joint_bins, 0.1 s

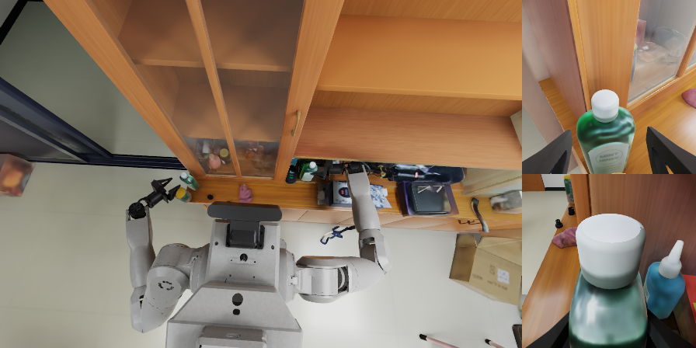R joints -6 -49 12 86 -32 4 82, 505 -296 150, 3 95 -30, 100 -3 -1, 47. L joints -37 22 37 -119 22 15 56, 370 416 187, 78 -55 -31, -58 -81 0, 59. Camera 51 -44 1274, 34 2 -94, 6 -100 0

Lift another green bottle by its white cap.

127 128 129 128 128 128 128 13 129 127 127 128 127 130 127 169
